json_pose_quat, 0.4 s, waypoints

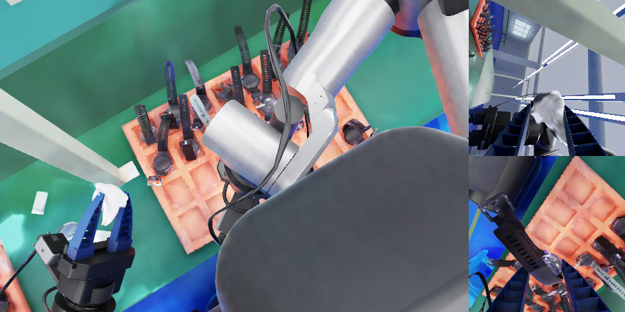R 211 -61 167, 0 0 -100, 82 57 0, 43. L 272 143 330, 62 -72 31, 13 48 87, 43. Camera 129 26 897, 19 -12 -97, -52 -86 0
{"right": {"position": [0.211, -0.061, 0.167], "rotation": [0.000, -0.464, -0.886, -0.002], "gripper": 0.043}, "left": {"position": [0.272, 0.143, 0.330], "rotation": [0.801, 0.494, 0.317, 0.117], "gripper": 0.043}}

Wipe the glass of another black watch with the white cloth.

{"right": {"position": [0.216, -0.059, 0.135], "rotation": [0.003, -0.470, -0.883, 0.001], "gripper": 0.000}, "left": {"rotation": [0.802, 0.493, 0.316, 0.116], "gripper": 0.000}}
